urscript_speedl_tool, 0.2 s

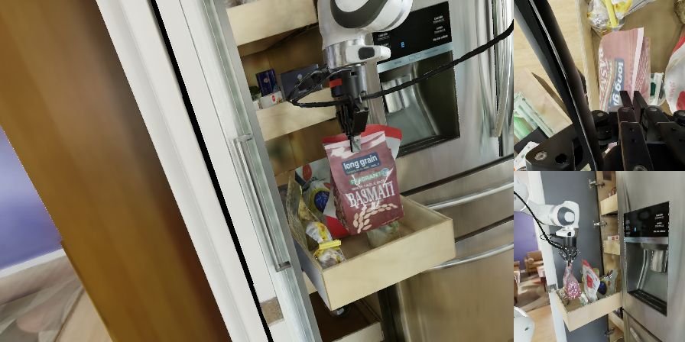R 169 208 658, -12 98 -16, -11 14 98, 3. Camera 447, -9 29 95, 96 28 0

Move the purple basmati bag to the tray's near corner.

speedl(in_tool([-0.110, -0.016, 0.089, 0.03, -0.02, -0.13]), a=5)
rq_move(255)
